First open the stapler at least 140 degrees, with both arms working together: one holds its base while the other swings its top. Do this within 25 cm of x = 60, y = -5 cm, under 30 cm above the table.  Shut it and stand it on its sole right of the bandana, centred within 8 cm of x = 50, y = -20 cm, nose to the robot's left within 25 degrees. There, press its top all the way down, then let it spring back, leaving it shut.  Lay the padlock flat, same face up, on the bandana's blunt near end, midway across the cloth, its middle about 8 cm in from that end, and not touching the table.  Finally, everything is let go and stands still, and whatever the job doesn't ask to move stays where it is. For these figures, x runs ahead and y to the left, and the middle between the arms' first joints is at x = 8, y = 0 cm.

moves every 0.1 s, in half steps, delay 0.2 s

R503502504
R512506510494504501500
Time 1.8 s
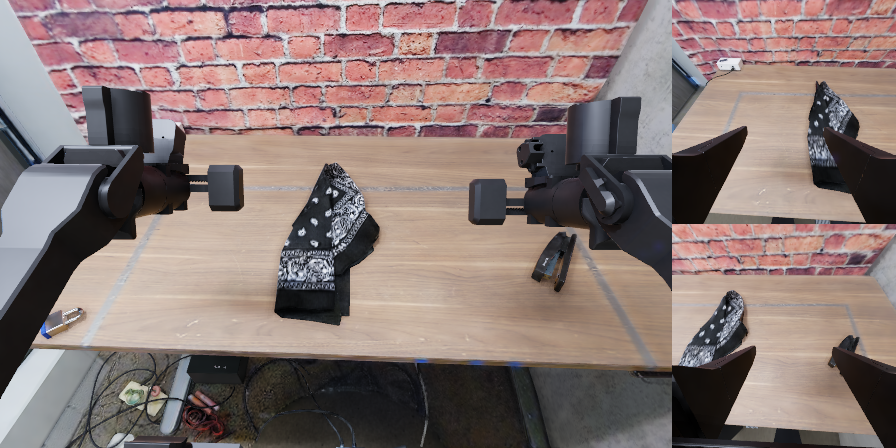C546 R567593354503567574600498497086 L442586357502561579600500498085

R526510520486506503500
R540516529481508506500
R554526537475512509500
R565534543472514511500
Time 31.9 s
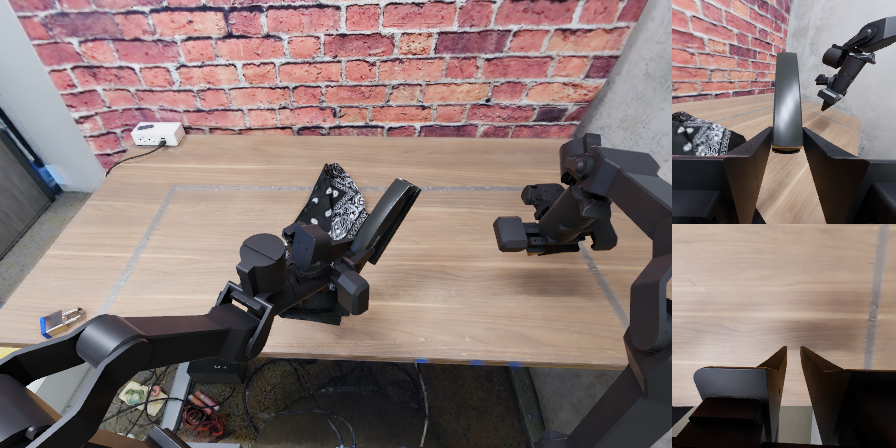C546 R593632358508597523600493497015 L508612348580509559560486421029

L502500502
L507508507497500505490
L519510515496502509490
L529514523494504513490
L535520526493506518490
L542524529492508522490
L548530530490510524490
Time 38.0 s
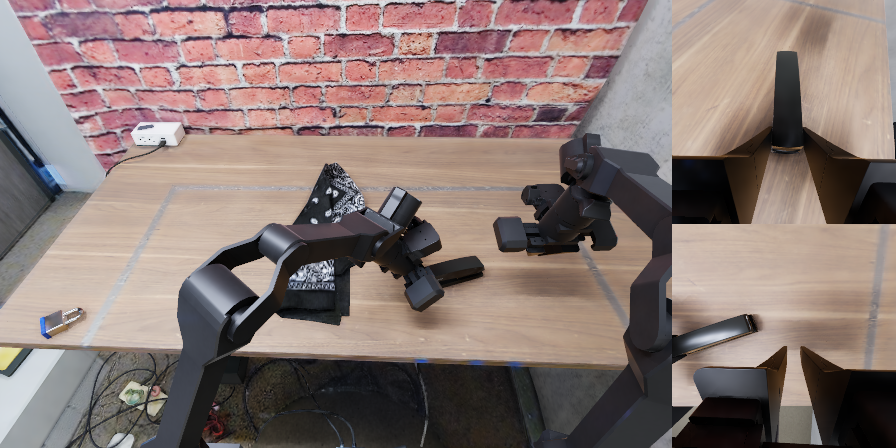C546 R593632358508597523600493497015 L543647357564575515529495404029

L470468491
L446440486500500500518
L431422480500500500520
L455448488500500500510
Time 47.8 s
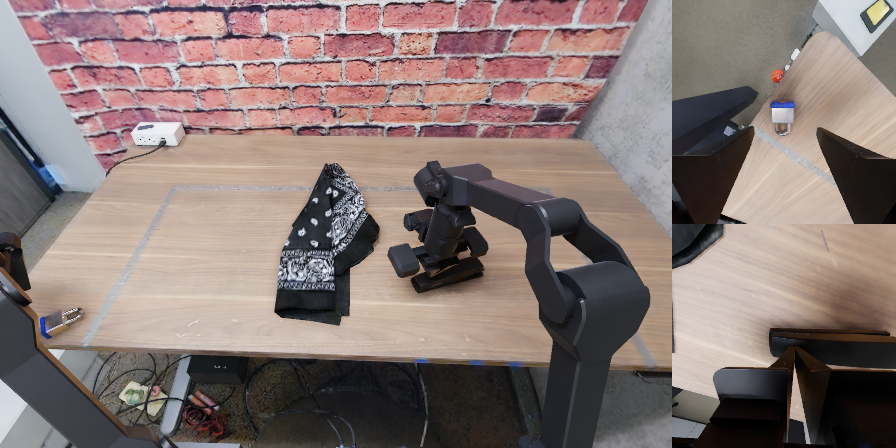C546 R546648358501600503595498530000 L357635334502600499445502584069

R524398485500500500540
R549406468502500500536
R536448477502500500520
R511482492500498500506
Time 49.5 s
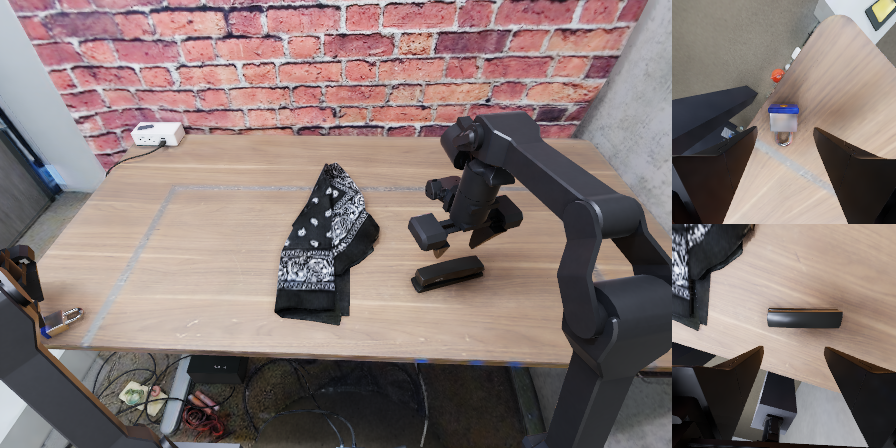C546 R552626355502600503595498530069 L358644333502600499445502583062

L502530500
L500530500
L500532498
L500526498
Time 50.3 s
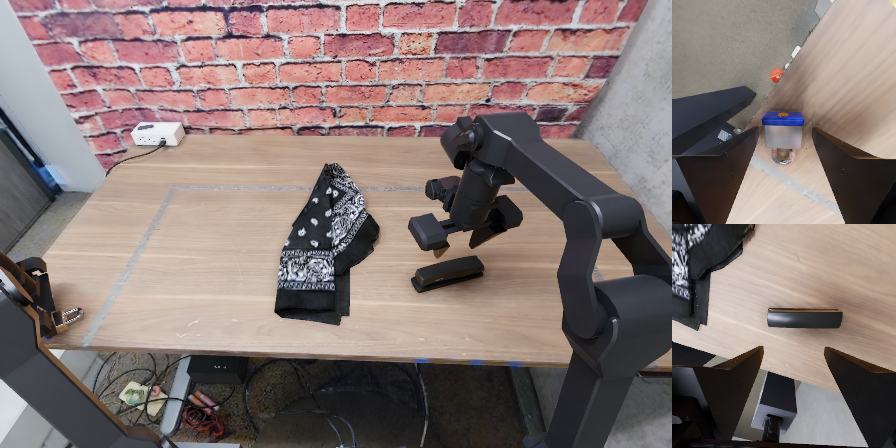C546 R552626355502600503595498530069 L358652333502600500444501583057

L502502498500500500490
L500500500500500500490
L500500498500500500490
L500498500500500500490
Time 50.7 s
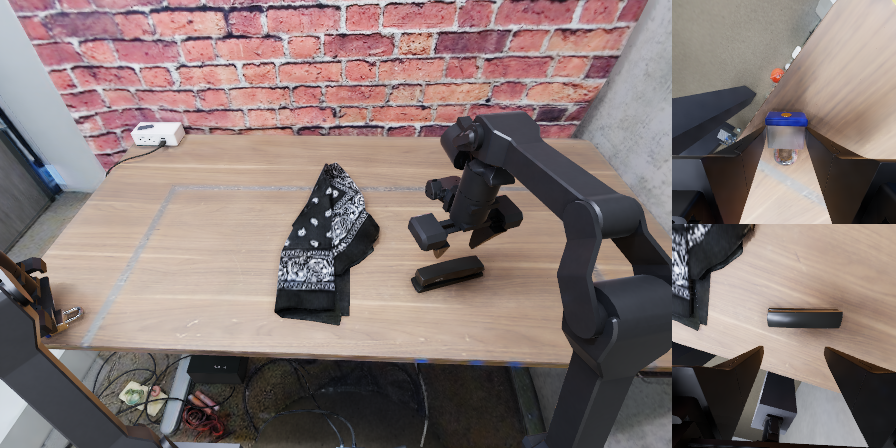C546 R552626355502600503595498530069 L358653333502600500444501583041

L500500500500500500490
L500500502500500500495
L500500500500500500495
L498474500500500500495
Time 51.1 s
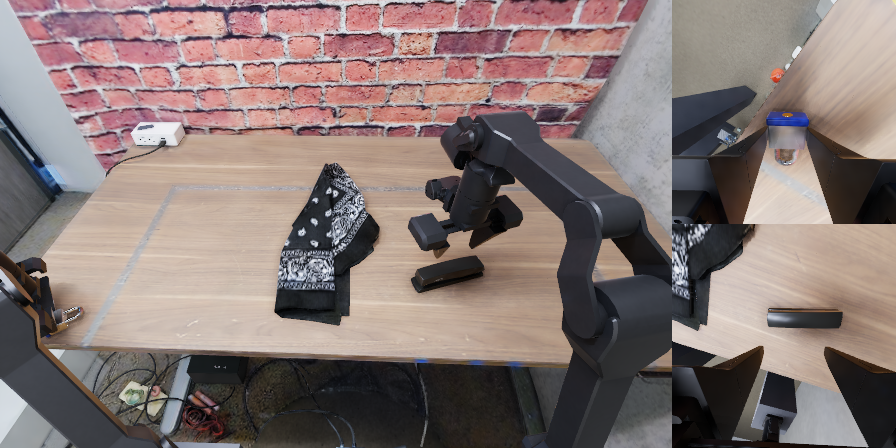C546 R552626355502600503595498530069 L359653333502600499444501583038

L500450500500500500505
L509422494
L516406487
L510438490
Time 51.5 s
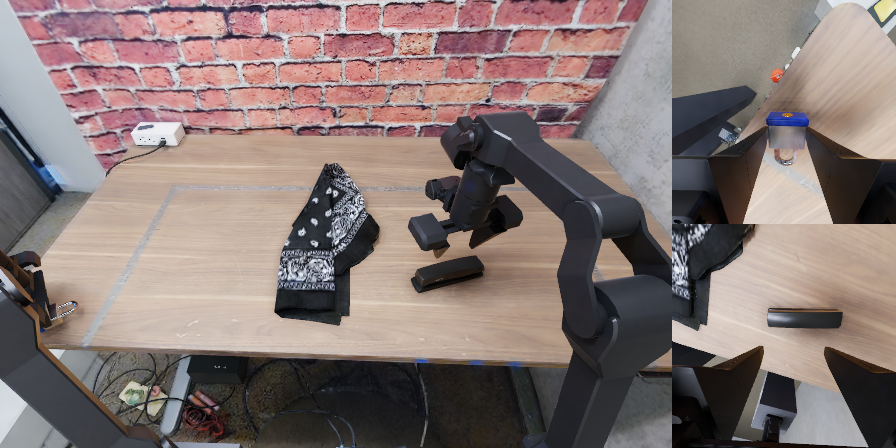C546 R552626355502600503595498530069 L358646333502600499444501583038

L504480497
hold
hold
hold
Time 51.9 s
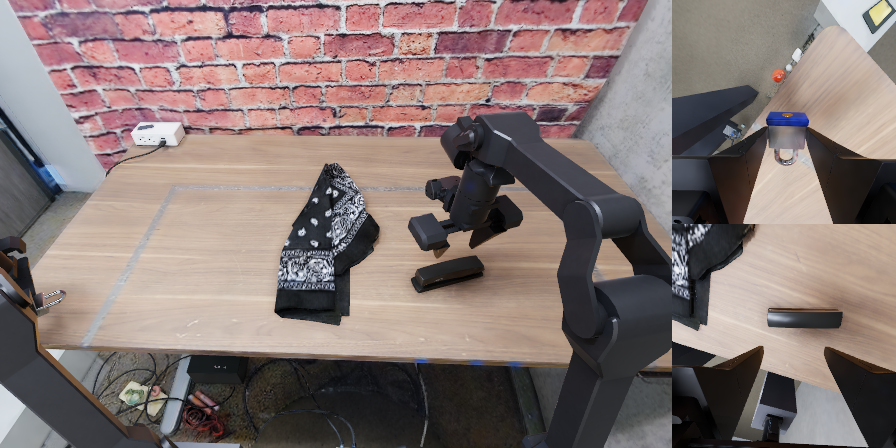C546 R552626355502600503595498530069 L360636332501600500444501583038

hold
L505500505500502500500
L523500524500510500500
L548504550500520500500
L575506573500528500500
L600506587500536500500
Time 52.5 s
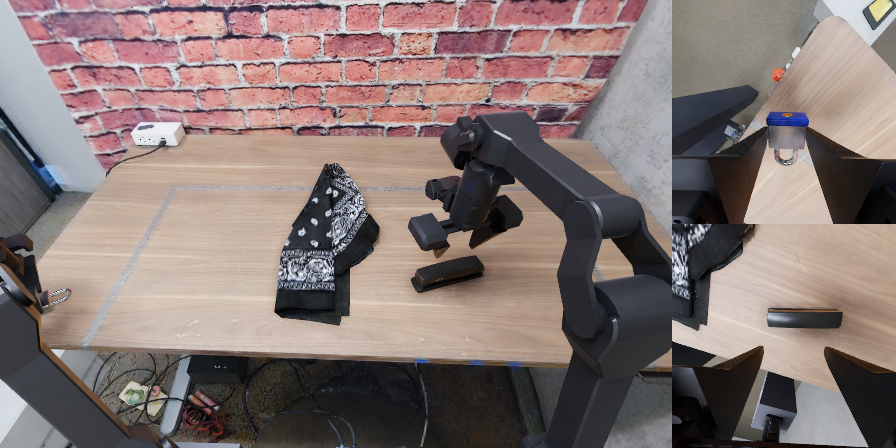C546 R552626355502600503595498530069 L363637335502600499448501585038

L624508595500544500500
L646510595500550500500
L669508588500554500500
L687510575500556500500
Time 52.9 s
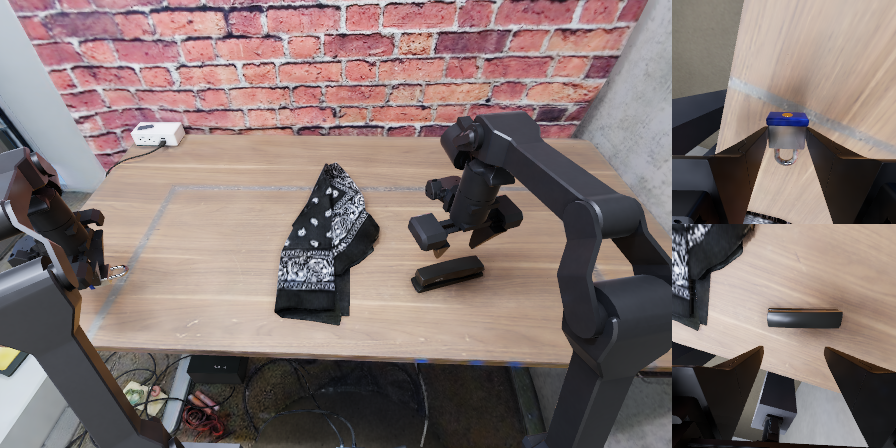C546 R552626355502600503595498530069 L384638353501600499472502596038

L698510556500558500500
L702510537502558500500
L700510515500558500500
L693510498500556500500
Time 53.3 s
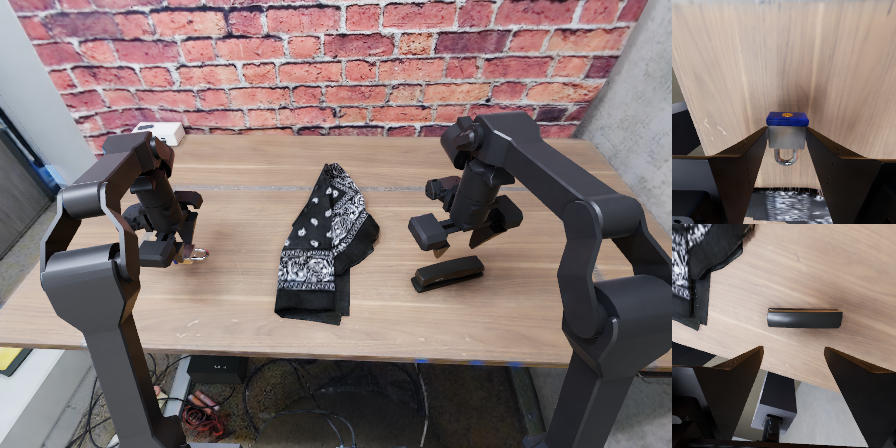C546 R552626355502600503595498530069 L422640367501600498511502599038

L679510481500552500500
L661508470502546500500
L635506462500540500500
L609504463500534500500
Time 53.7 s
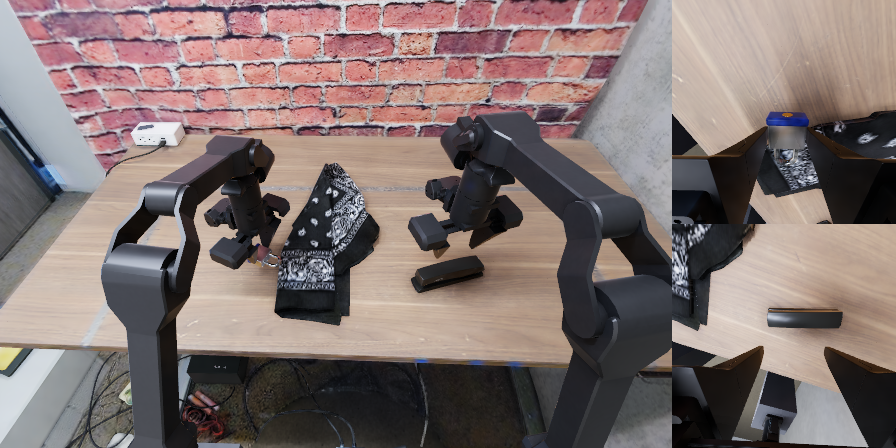C546 R552626355502600503595498530069 L459642365500600498548501588038

L578504469500524500500
L545502479500514500500
L515500493
hold
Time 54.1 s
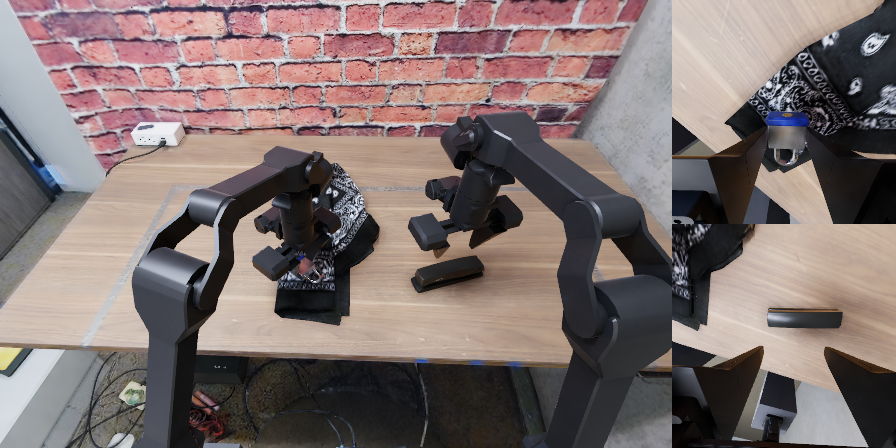C546 R552626355502600503595498530069 L479643359500600498565502576038

hold
hold
hold
L500502502
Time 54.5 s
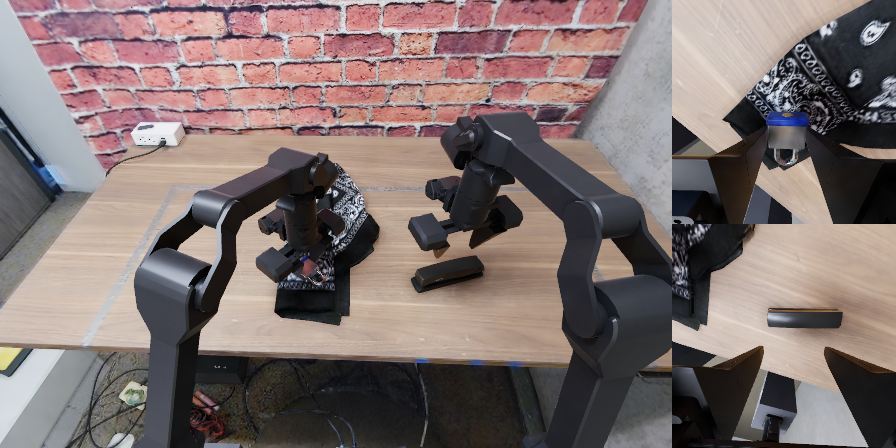C546 R552626355502600503595498530069 L480644358500600498566502575038

L501506504
L503510504
L502512502
L502506502
L500504502
L501508504
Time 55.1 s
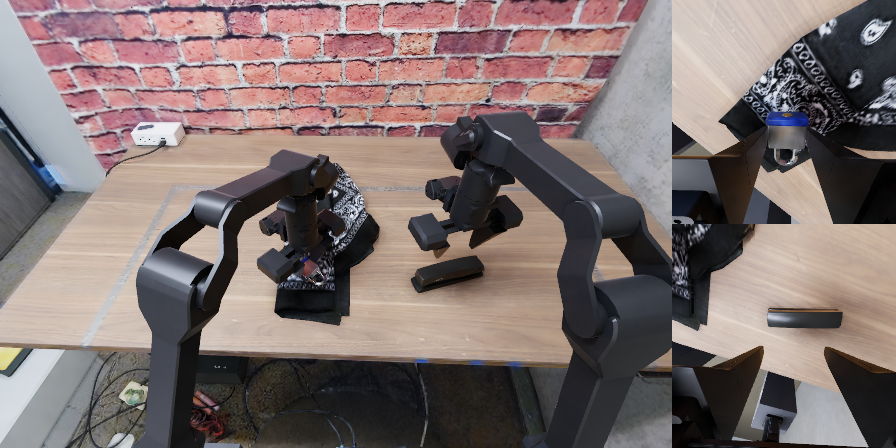C546 R552626355502600503595498530069 L481645359500600498566501575038

L503510504
L503510504
L502506502
L500508500
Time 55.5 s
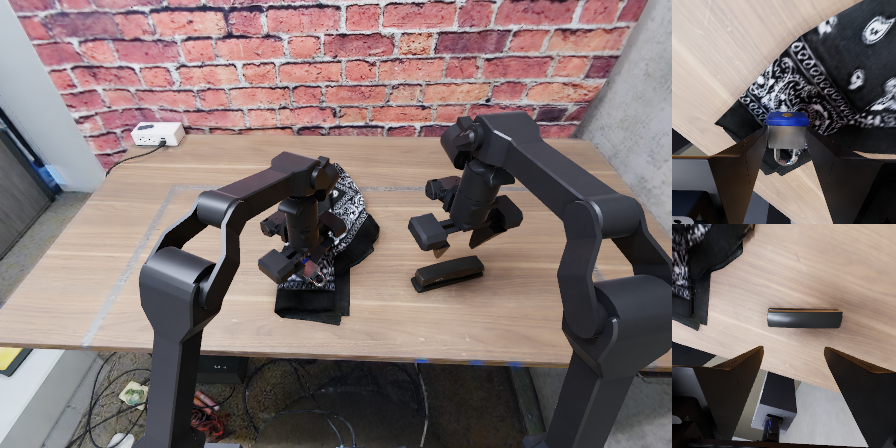C546 R552626355501600503595498530069 L481646360500600498566501575038

L500510498
L500510498
L500508500
L500508502
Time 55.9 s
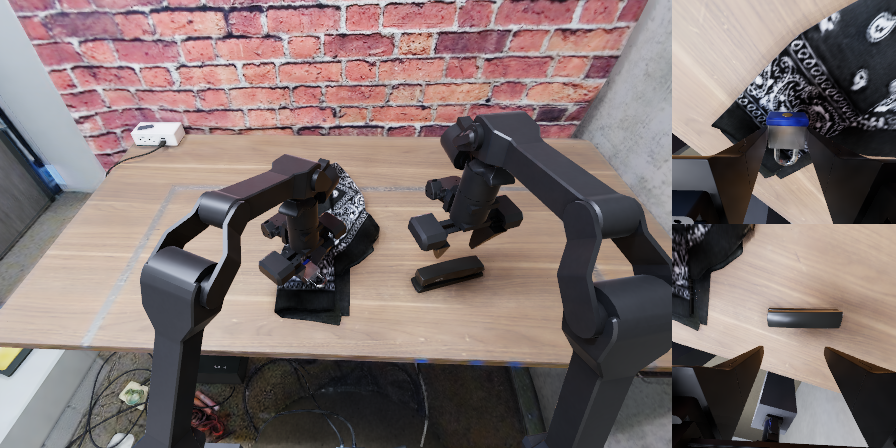C546 R552626355501600503595498530069 L481648360500600498566501575038

L500508500
L502510500
L500510500
L500510500
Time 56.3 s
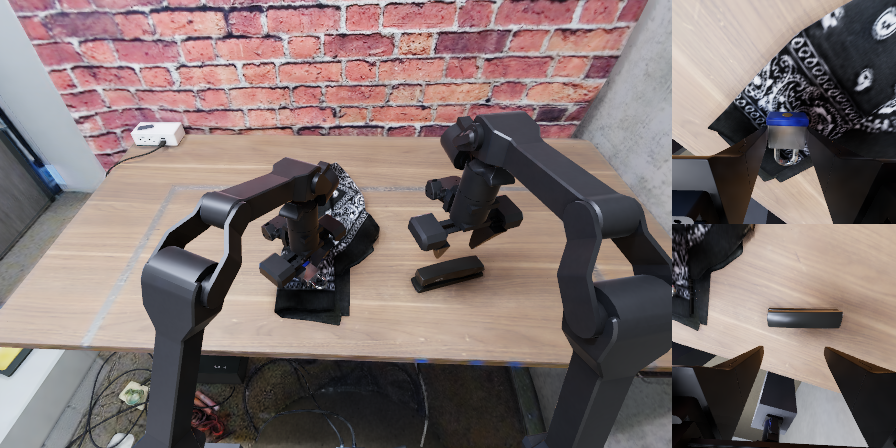C546 R552626355501600503595498530069 L481649360500600498566501575038

L500500500
L500500500
hold
hold
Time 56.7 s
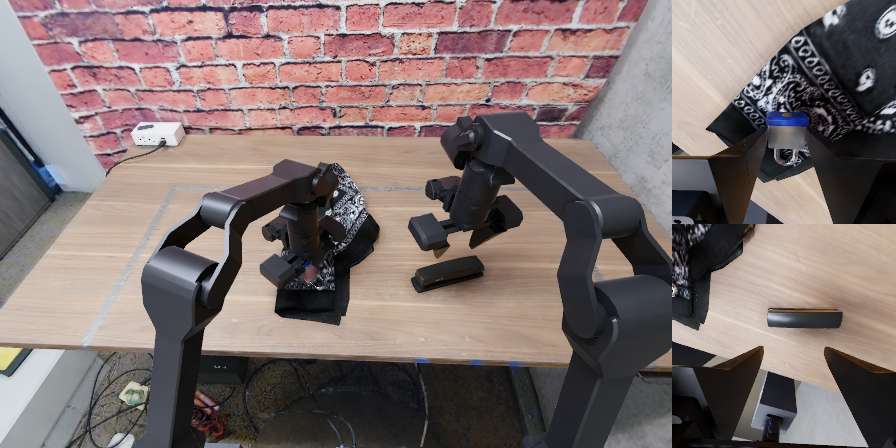C546 R552626355501600503595498530069 L481650360500600498566501575038

L500500500500500500514
L500500500500500500513
L500480500500500500508
L502462500
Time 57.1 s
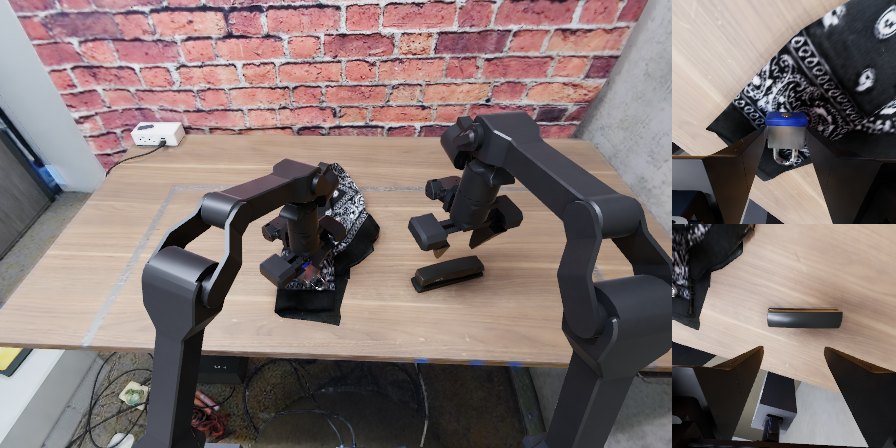C546 R552626355501600503595498530069 L481650360500600498566501575048

L497430494502500500518
L493410485502500500519
L486398468500500500509
L479400455
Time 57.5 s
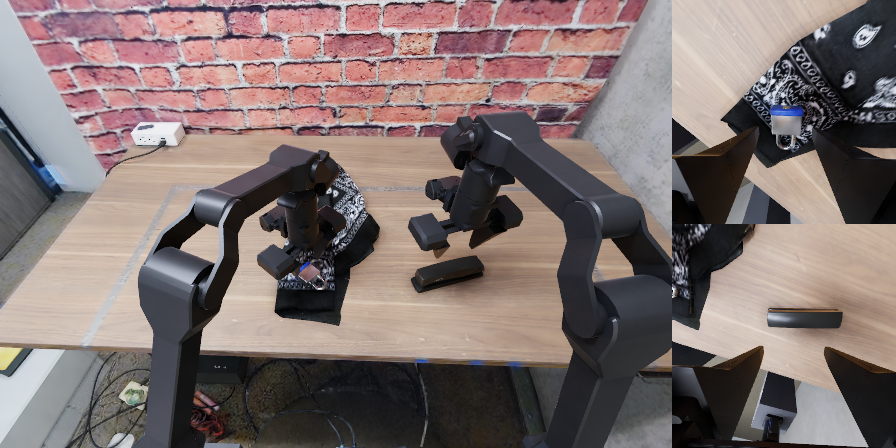C546 R552626355501600503595498530069 L481640359500600499566501575065

L488440470
L496480491
hold
hold
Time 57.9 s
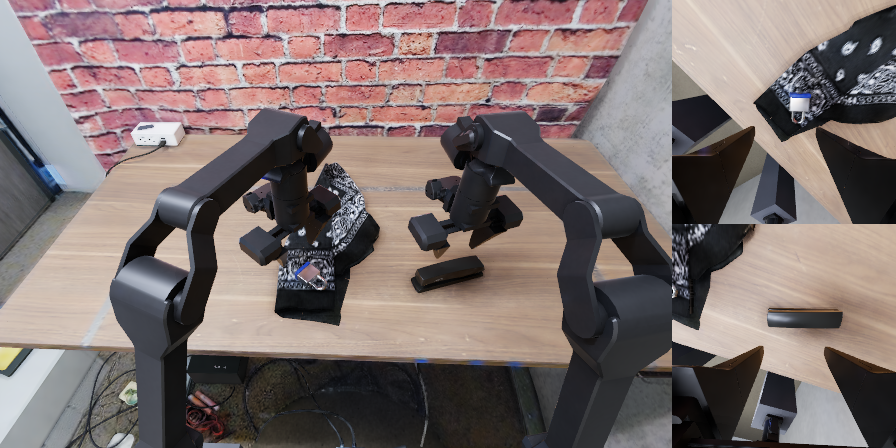C546 R552626355501600503595498530069 L478624353500600499566501575068

hold
hold
hold
hold
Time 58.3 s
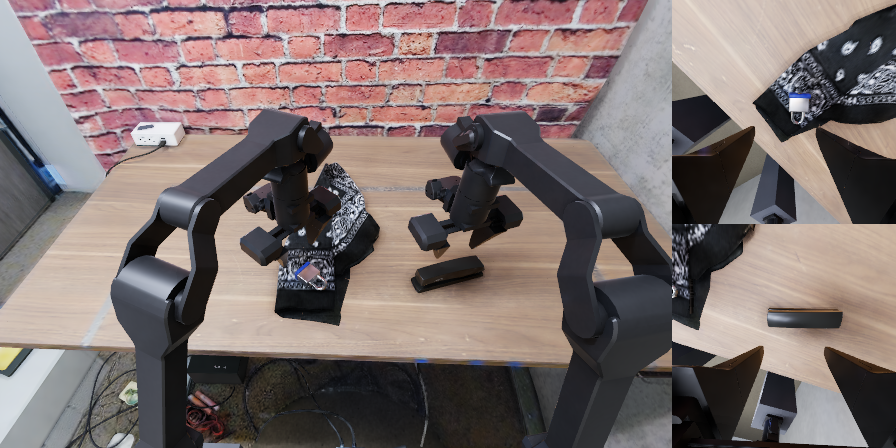C546 R552626355501600503595498530069 L478625354500600498566501575068

hold
hold
hold
hold
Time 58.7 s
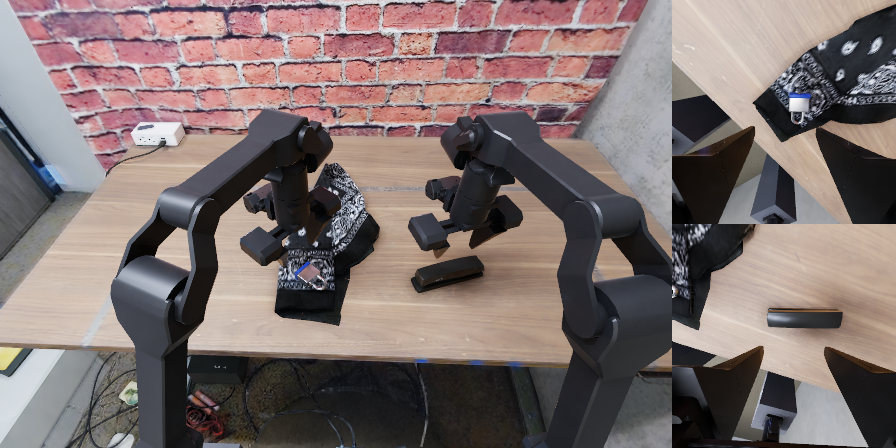C546 R552626355501600503595498530069 L478625354500600498566501575068

hold
hold
hold
hold
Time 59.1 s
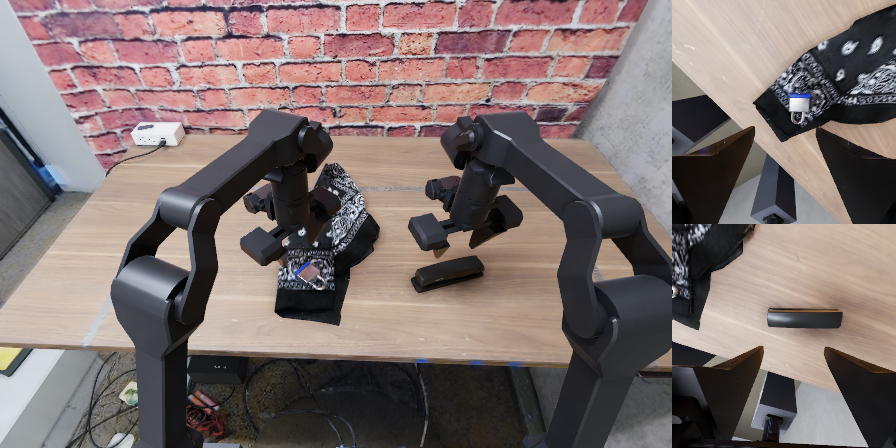C546 R552626355501600503595498530069 L478625354500600498566501575068

done
